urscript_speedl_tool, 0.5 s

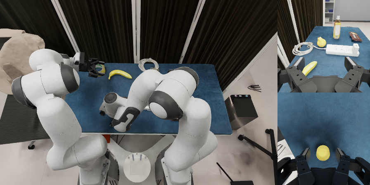R -140 1094 410, 0 100 0, 37 0 93, 55. L -230 900 705, 93 35 11, 12 0 -99, 85. Camera 1118, 1 87 50, 100 -1 0

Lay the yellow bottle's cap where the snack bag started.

speedl(in_tool([0.000, -0.001, -0.148, 0.00, 0.00, 0.00]), a=5) # right
rq_move(89) # right
speedl(in_tool([0.001, 0.002, 0.000, -0.01, 0.00, 0.00]), a=5) # left
rq_move(1) # left
